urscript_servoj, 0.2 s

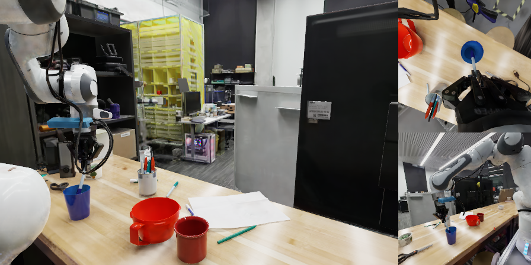R joints 38 14 3 -111 0 119 20, 427 381 151, -12 -8 -99, -35 94 -3, 7. Camera -38 -386 442, 82 53 -21, 54 -84 -1
servoj([0.6696, 0.2498, 0.0539, -1.9368, -0.0002, 2.0718, 0.3556])
rq_move(233)

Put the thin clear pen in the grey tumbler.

servoj([0.6553, 0.1292, 0.0507, -1.9009, -0.0042, 1.9843, 0.3128])
rq_move(255)
